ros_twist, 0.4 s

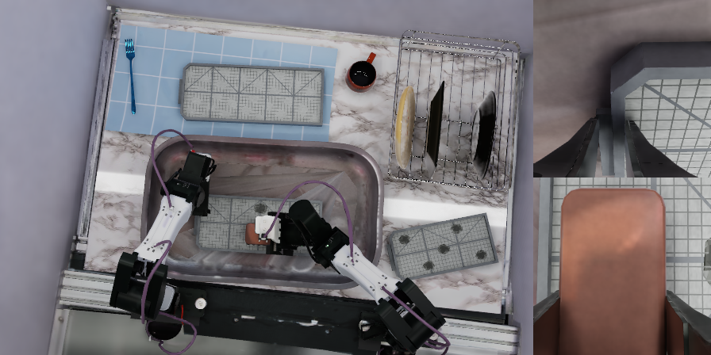R 201 61 52, -7 81 -58, 100 8 -1, 52. L 247 255 28, 10 0 -100, 7 -100 1, 16. Camera 148 55 1505, 14 2 -99, 13 -99 0

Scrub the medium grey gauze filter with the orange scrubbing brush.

right_twist: {linear: {x: 0.003, y: 0.110, z: -0.007}, angular: {x: 0.00, y: 0.00, z: 0.00}}
right_gripper: {position: 0.011}
left_twist: {linear: {x: 0.000, y: 0.000, z: 0.000}, angular: {x: 0.00, y: 0.00, z: 0.00}}
left_gripper: {position: 0.000}
